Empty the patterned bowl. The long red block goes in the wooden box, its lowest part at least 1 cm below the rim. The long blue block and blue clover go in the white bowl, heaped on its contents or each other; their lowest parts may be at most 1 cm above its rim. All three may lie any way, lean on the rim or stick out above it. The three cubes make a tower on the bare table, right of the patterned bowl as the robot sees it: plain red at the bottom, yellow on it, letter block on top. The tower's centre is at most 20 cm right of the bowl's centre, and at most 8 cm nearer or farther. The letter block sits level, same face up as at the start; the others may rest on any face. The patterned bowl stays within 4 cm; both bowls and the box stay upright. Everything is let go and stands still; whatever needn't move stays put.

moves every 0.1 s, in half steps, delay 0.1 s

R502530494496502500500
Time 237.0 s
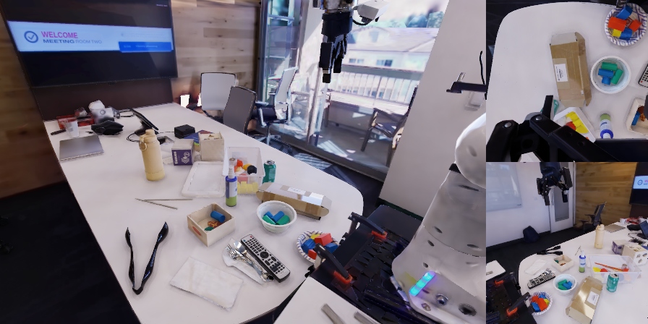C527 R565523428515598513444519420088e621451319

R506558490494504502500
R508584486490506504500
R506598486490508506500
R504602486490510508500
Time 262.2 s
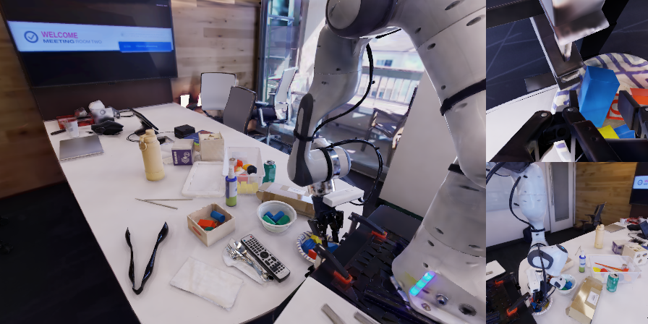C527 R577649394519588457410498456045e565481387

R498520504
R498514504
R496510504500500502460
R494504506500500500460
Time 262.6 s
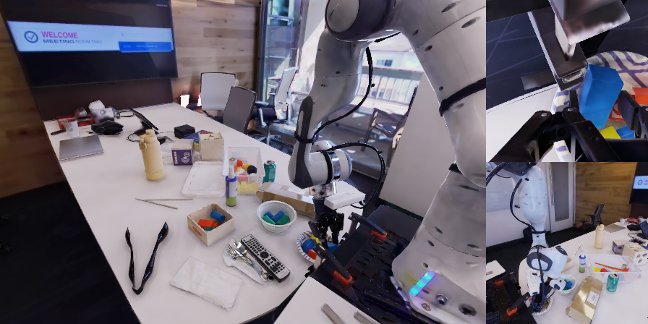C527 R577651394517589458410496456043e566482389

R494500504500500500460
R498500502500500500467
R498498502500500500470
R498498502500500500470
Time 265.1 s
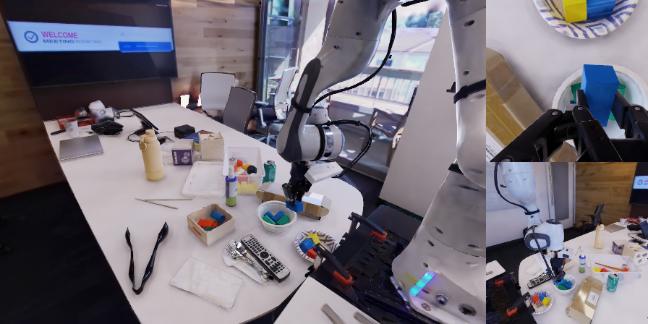C527 R549629424496600502417497445030e573466376

R475530535514494506490
R481532530514496506490
R481532528514496506490
R484530522512496504490
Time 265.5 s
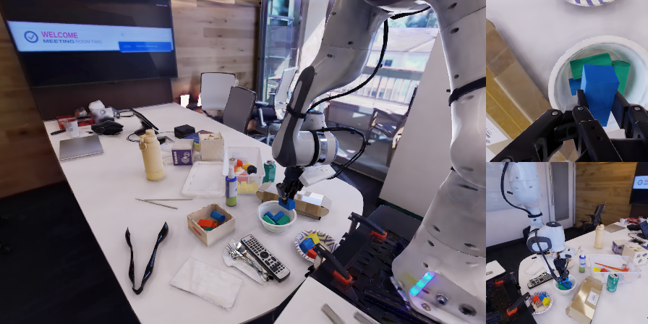C527 R544632430492599509418498443030e572471381

R488526520510496504490
R488522516508496504490
R488520514508496504490
R490518514506496504490
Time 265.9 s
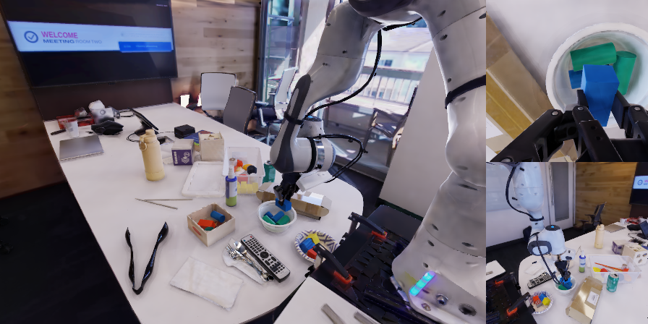C527 R541635433490599514418499442030e572475386

R492516514506496502490
R492514512506494502490
R494510508506494502490
R496508502504496502490
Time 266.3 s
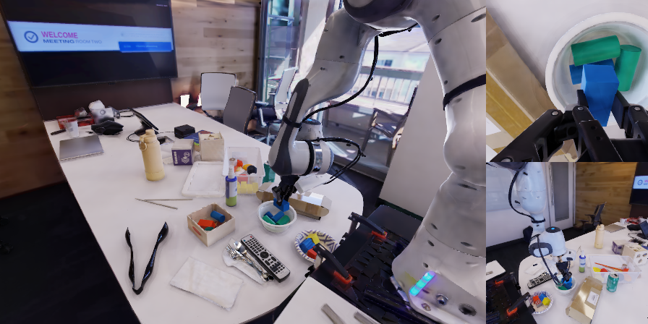C527 R540637435488598516418500442030e572477388

R500506500
hold
hold
hold
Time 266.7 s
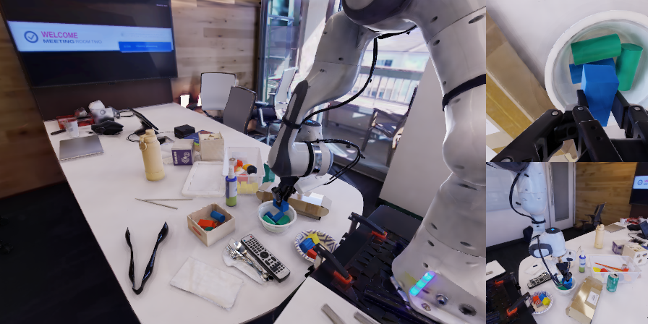C527 R540638435488598516418499442030e572478389

hold
hold
R502500496
R502498496
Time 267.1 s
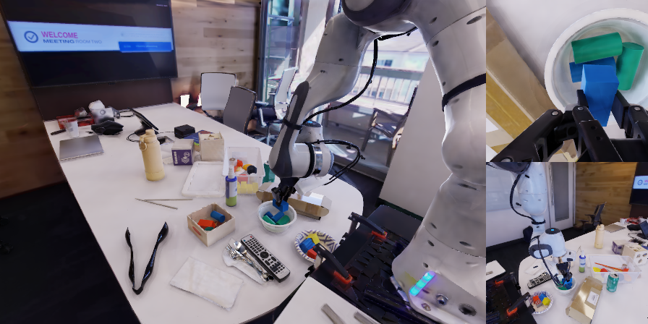C527 R540638436487598517419500441030e572479390

R502498496
R502498496
R502522490510500506490
R502546484522500514490
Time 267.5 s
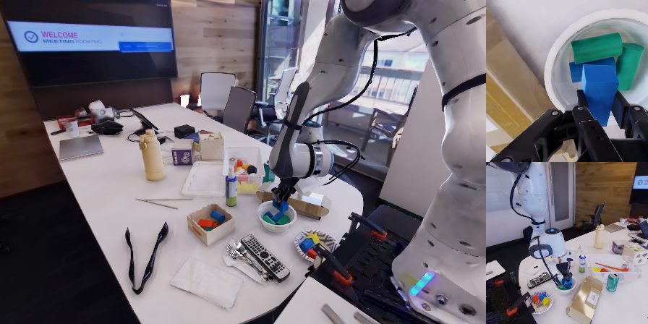C527 R539638436487598518420500440030e573480391

R504554482518500514490
R510558484508502508490
R506546494
R496528506
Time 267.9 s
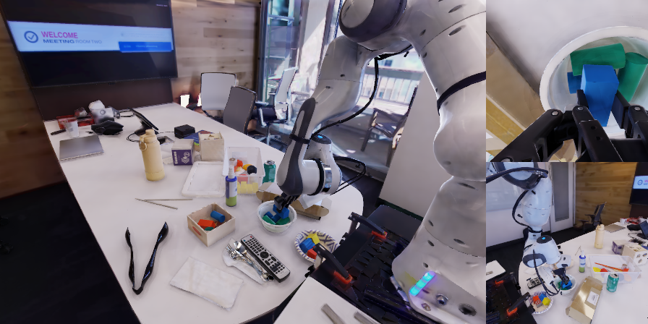C527 R541644433481595525420500439030e577487399

R488512512
R488506512
R492504510
R496506508
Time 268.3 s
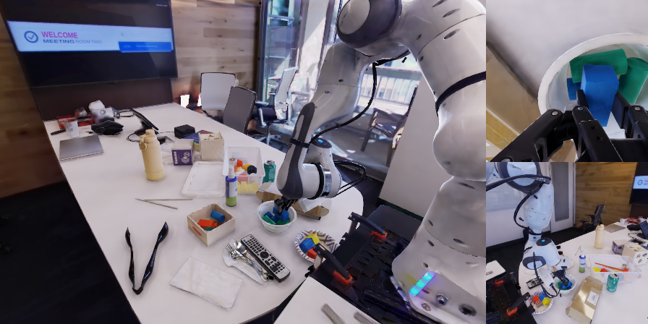C527 R540646433481595525420500440030e577490400

R496506508
R498506508
R498506506500502500516
R498506504500502500516
R500504502500502500516
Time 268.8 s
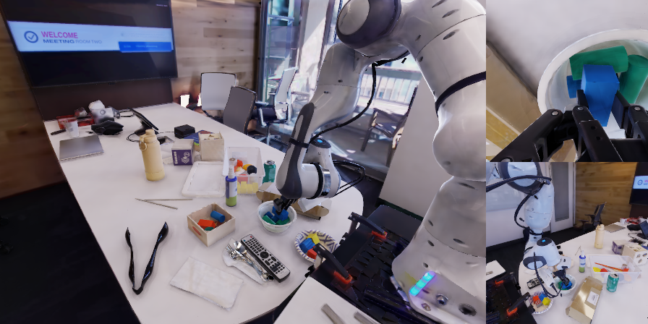C527 R540646433481595526420500440033e577491401

R502504502500502500509
hold
hold
hold
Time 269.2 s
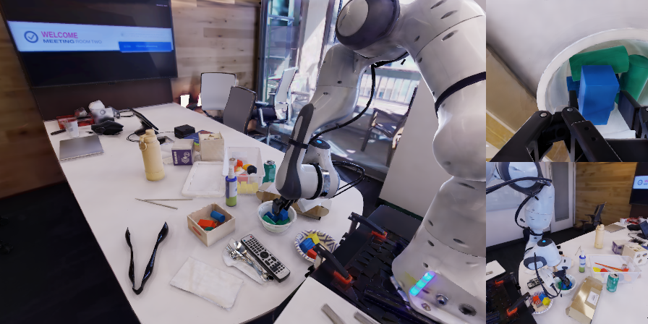C527 R540647434481595526420500441045e576491401

hold
hold
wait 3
R500472498
R500446498498498498500
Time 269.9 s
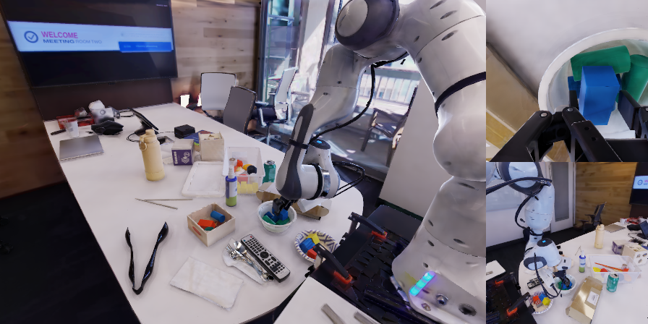C527 R540647434481595526420500441045e576491400

R516428480486496490500
R535416459474492479500
R559428435469492473460
R570440420469490473460
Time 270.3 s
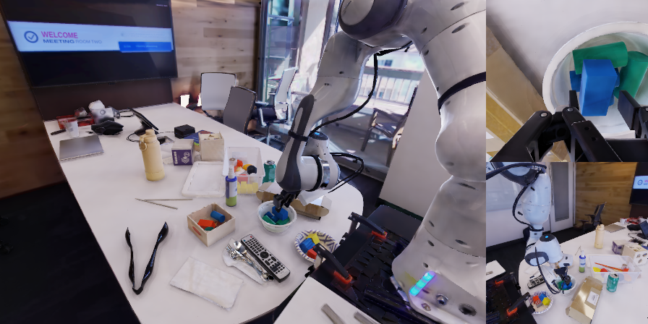C527 R541642434485597521421501439044e575484395

R570458410471490477460
R576486406469490477467
R576506412469490477476
R568514421470492479485
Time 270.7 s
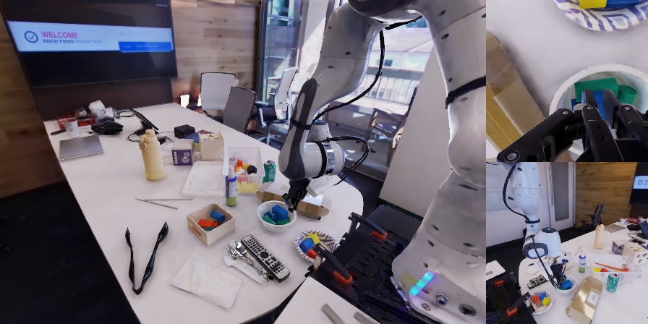C527 R550638424496600507424502436011e571474384

R551520437474492483494
R535522449478492486500
R527526459482492490500
R523528465484494490500
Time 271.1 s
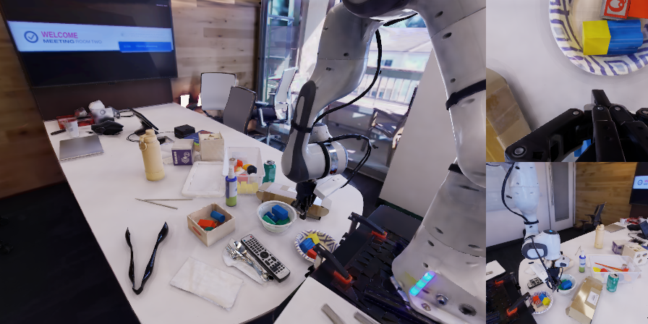C527 R558641417505600498425502434000e567474381

R517526470484494492500
R514524478484494494500
R510522482486496496500
R508520482486496496500
